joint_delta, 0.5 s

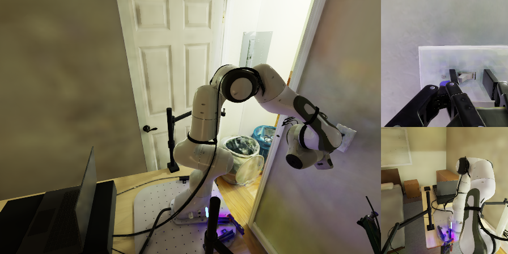R joints 56 7 -68 -135 149 125 -63, -680 55 248, -98 -22 -1, -1 0 100, 35. Camera 206 543 759, -23 -82 -53, -96 27 0

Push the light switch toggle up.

R512416498509476568464501
